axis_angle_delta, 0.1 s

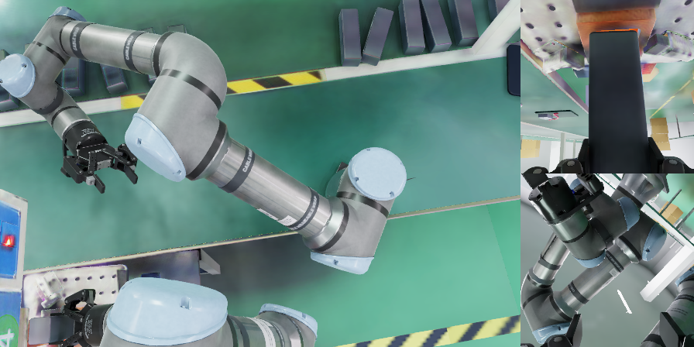R 464 -8 216, -91 36 21, -41 -69 -60, 71. L 448 298 145, 76 46 -46, -51 86 2, 50. Camera 107 63 1045, 12 -25 -96, -90 -44 0

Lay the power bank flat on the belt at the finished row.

right position: 0.0 0.0 0.0; gripper: 7.0
left position: -4.8 -9.1 2.5; rotation: 0.71 0.10 -0.70 14.4; gripper: 1.0
